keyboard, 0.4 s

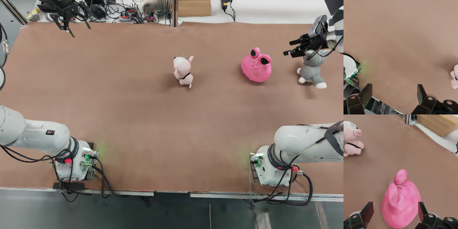R 594 746 686, -51 76 39, 57 -4 82, 72. L -401 600 652, 23 92 -31, 74 4 67, 71. Camera 1036, -1 92 39, 100 1 0

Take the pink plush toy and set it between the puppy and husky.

R> d2 r6 s2 x1
